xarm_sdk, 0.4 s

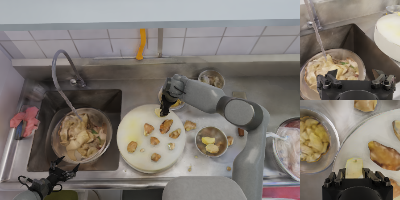R 560 6 98, 2 22 -97, -100 7 0, 42. L 290 456 135, 74 -30 -60, -39 -92 -2, 89. Camera 54 53 1255, 45 1 -89, 0 -100 -1
right.set_servo_cartesian([560.2, 6.2, 98.5, 179.9, 12.9, -94.3])
right.set_gripper_position(396)
left.set_servo_cartesian([289.9, 455.7, 135.1, -177.7, -52.8, -25.1])
left.set_gripper_position(850)

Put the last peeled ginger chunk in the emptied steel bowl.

right.set_servo_cartesian([556.4, -0.3, 127.9, 179.8, 12.9, -94.2])
right.set_gripper_position(0)
